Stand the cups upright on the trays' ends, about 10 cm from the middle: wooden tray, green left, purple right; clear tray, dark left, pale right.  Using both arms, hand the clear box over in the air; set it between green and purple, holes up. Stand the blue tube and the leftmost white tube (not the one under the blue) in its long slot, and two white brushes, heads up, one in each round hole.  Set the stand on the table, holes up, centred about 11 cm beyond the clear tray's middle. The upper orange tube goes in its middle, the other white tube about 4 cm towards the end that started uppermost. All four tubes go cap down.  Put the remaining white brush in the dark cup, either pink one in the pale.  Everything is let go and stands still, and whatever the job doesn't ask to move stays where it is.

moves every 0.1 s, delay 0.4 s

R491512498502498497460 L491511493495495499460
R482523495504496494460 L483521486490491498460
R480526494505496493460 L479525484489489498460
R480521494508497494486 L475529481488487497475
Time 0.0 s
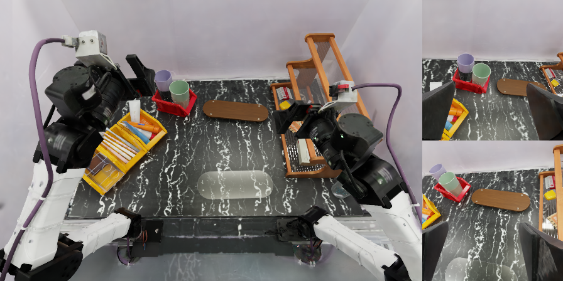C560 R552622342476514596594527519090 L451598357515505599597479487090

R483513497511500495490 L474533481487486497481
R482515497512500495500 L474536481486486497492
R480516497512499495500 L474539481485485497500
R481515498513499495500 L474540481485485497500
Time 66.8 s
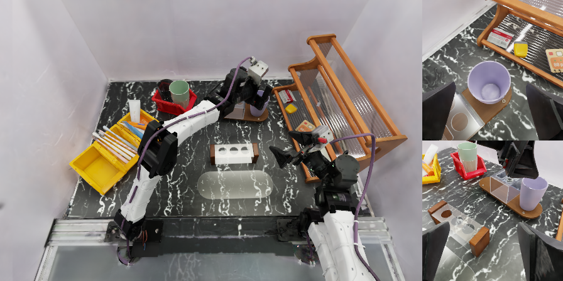C560 R554658342439495579579500561087 L543665399569530566569500428089

L448482502498478494500
L448484501497478494500
L448488501496478495460
L447491500495478496460
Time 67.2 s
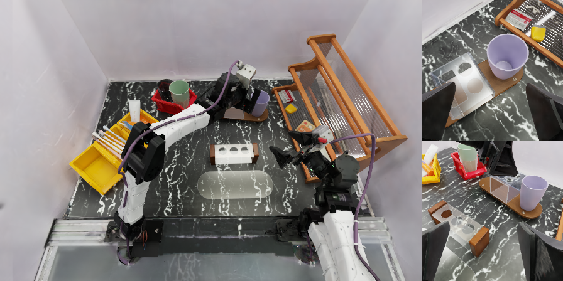C560 R554658342439495579579500561087 L528667397556536575580499440089

L447494499495478496460
L447496498495478497476
L446497498495478497481
L447497498495478497492
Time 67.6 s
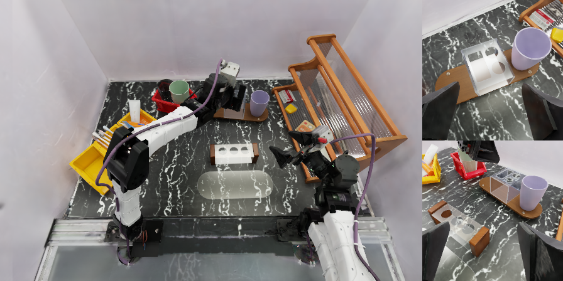C560 R554658342439495579579500561087 L514662394542537583590496456051

L446498497495478497500
L446499496494478497500
L446499495494478497500
L446500495494478498500
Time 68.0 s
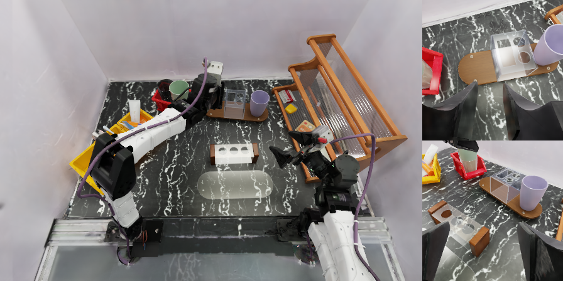C560 R554658342439495579579500561087 L498660392525542587597495475029

L446501494494478498500
L446503494494478498500
L446503493494478499500
L445504493494478499500
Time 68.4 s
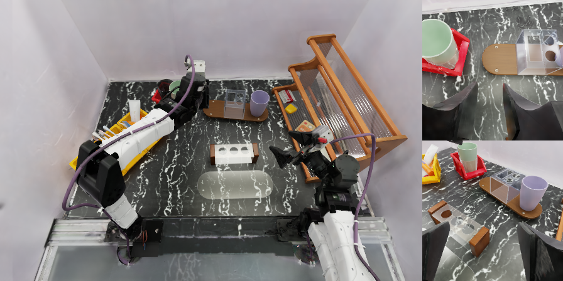C560 R554657342439494579579500561087 L485658389511545589599494491029

L446503492494478499500
L446503492494478499500
L446503491494478499500
L447502492494478499500
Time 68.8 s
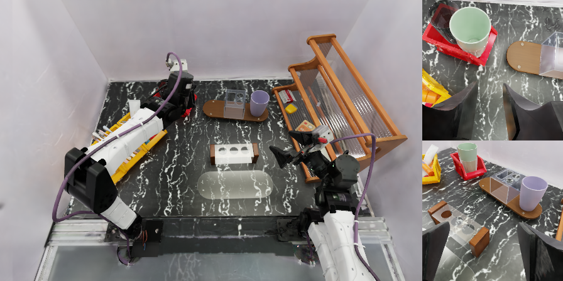C560 R554657342439494579579500561087 L470657387495549587599494509029

L447501492495478499500
L447499492496478499500
L448497493497478498500
L448496493498478498500
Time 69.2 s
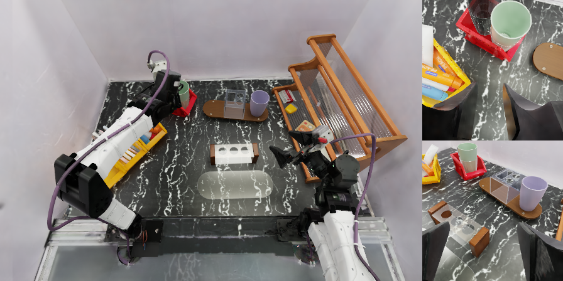C560 R554657342439494579579500561087 L453658383478556580596497529029

L448496494498478499500
L448498493498478499500
L449501493498478500500
L449503493498478500500
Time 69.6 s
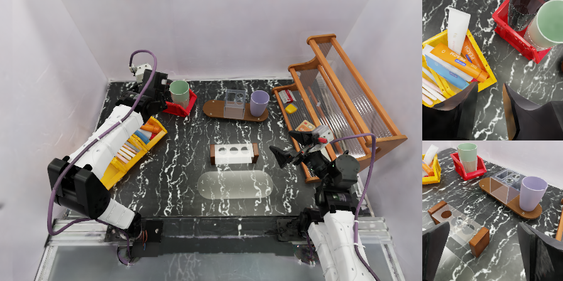C560 R554657342439494579579499561087 L440659380465560572590499544029

L449505493498478500500
L463503496499483500500
L464507497499484500500
L463511498498484501500
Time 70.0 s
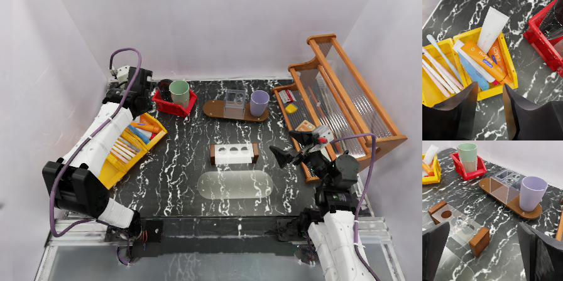C560 R554657342439494579579499561087 L425661376453563561580502560029

L455516497497481501500
L460516498497483501500
L462522497496484501500
L462525496496484501500
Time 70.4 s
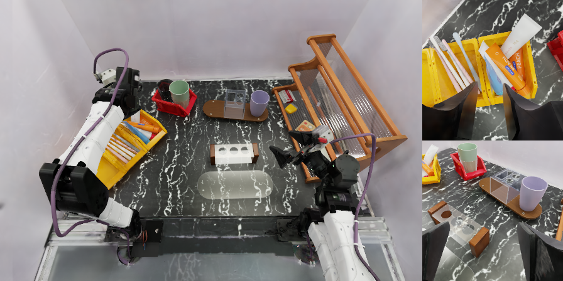C560 R554657342439494579579499561087 L415662374446565553572503570029

L458528495495483501500
L455531494495481502500
L460529496496483502500
L466525498497485502500
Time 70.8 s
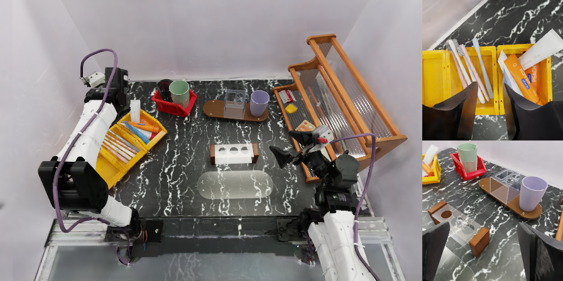C560 R554657342439494579579499561087 L404665372439566544562505578029

L475518501499488502500
L477515502500489502500
L479514503500490502500
L478514502500490502500
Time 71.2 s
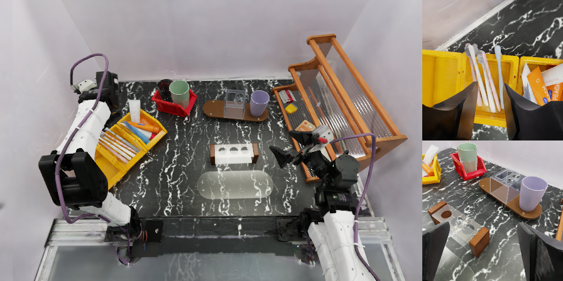C560 R554657342439494579579499561087 L392672368433568530550511586029

L479514502500491502500
L481513503500492502500
L483512503500492502500
L483513502500492502500
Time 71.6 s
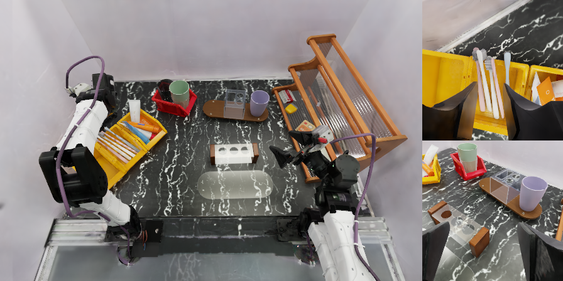C560 R554657342439494579579499561087 L389674367432569525545512588029

L482514502499492502500
L484511502500492502500
L486510503500493502500
L489509504501494502500
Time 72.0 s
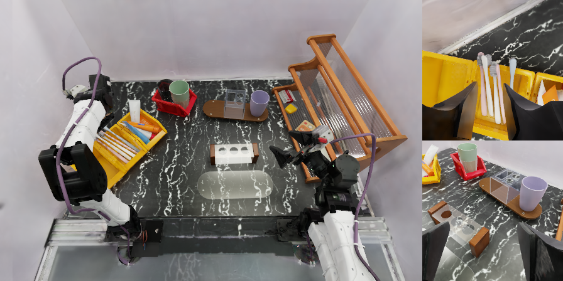C560 R554657342439494579579499561087 L386675367431569523543513589029

L490507504501495502500
L490507504501495502500
L490507504501495502500
L490507503501495502500
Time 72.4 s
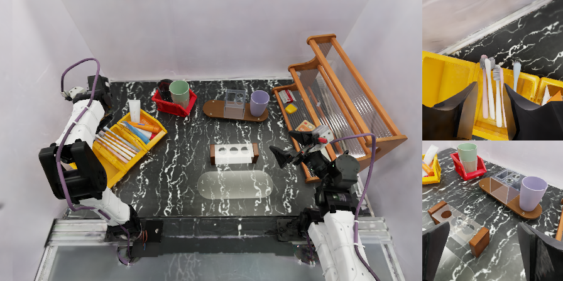C560 R554657342439494579579499561087 L385677367431569521541513590029

L490507503501495502500
L490507503500495502500
L490507503500495502500
L490507503500495502500
L490507503500495502500
L490507503500495502500
L490507503500495502500
L491506503501495502500
L494502503502497501500
L497498503502498501500
L499497503
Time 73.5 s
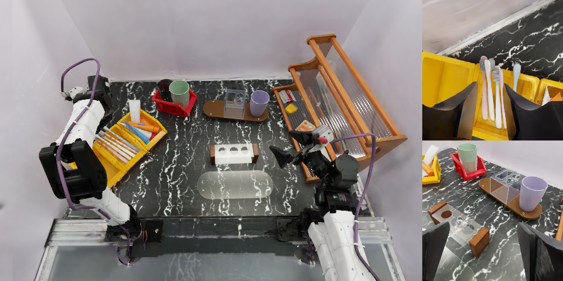C560 R554657342439494579579499561087 L383678367430569519539515591029

L499497502
L499497502
L499497502
L500497502
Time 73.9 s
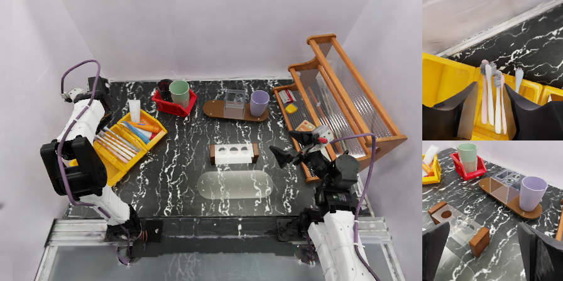C560 R554657342439494579579499561087 L382679367429568518537514592029

L500497502
L499497502
L500497502
L500497502
R503502502499504493474 L500497502
R507504503499508486474 L499497502
R510507504498512480480 L500497502
R514513505497515476500 L500497502
R518521506495518475500 L500497502
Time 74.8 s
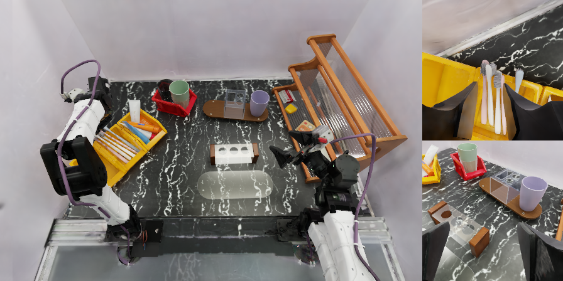C560 R554657342439494579579499561081 L382679367429568518537514592029

R521525507494520473500 L500497502
R524525507494521472500 L500497502
R526522507494521472500 L500497502
R528520508495522472500
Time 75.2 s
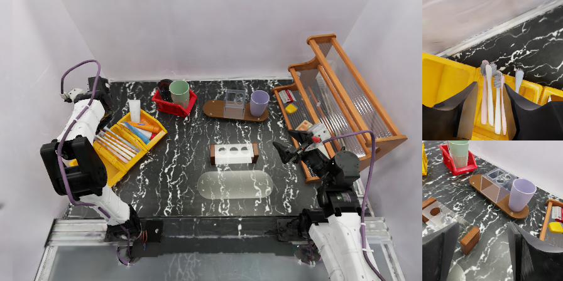C560 R554655343445502584582482554061 L382679367429568518537514592029

R528519508495522471500
R528518506496522471500
R528515506497522471500
R530512505498522471500
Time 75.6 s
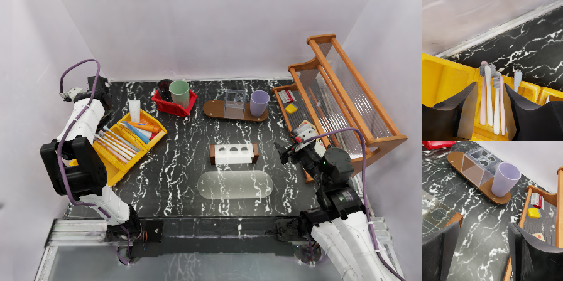C560 R557658344459515590583464543061 L382678368429568518536513592028

R529509505498522471500
R529507504498521472500
R528505503499521472500
R529505502500521472500
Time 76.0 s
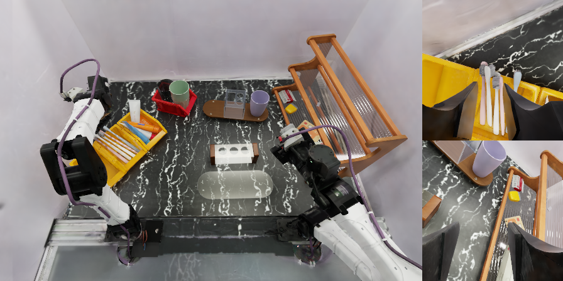C560 R560663346478526594577445533061 L382678368429568518536513592028

R528503502500520472500
R528502503501519473500
R528502504502519474500
R529502504502518474500
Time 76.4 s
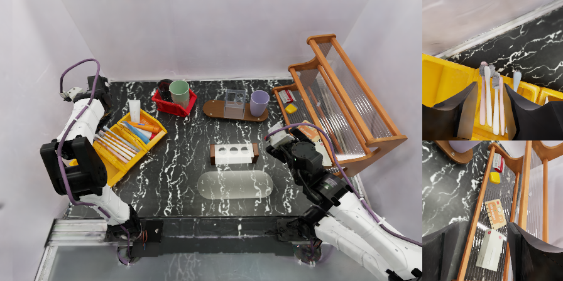C560 R566666348503532595562425523061 L382678368429568518536513592028

R530506504502518473500
R534511503501517473500
R538514503500517474500
R539513503501516477500
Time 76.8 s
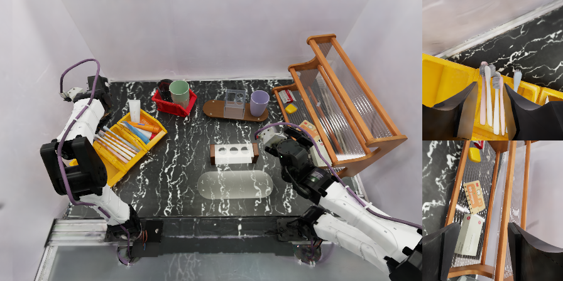C560 R571668350524529593544412516061 L382678368429568518536514592028

R535509503502514481500
R527506501502510486500
R522503500502509489500
R520503498502507491500
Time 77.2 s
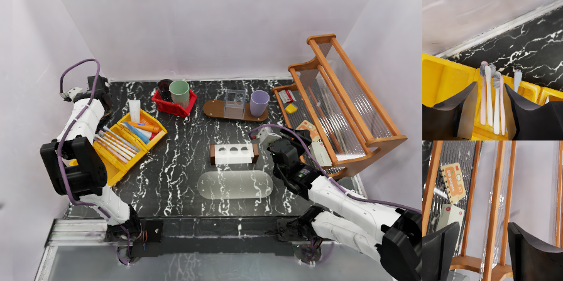C560 R578672353540523589525404513061 L382678368429568518536514592028

R519506497501507491500
R519509495499507492500
R515507495499506493500
R515507495499506494500
